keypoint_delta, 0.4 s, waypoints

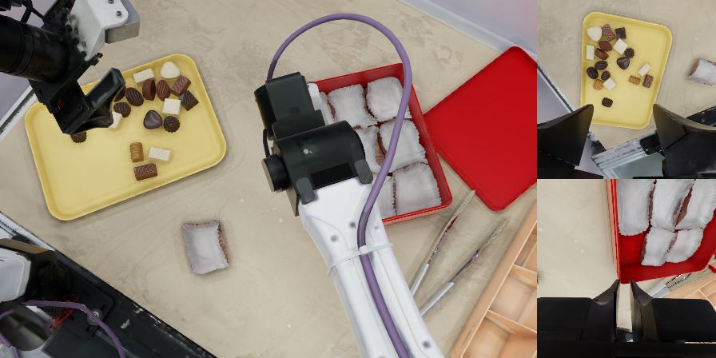R 77 641 152, 19 95 26, 94 -25 22, 13. L -238 572 280, 42 88 24, 52 -1 -85, 87. Camera 751, 0 96 27, 100 0 0

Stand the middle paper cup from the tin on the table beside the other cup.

R524517517559486510561466508 L499501500501499500501499500
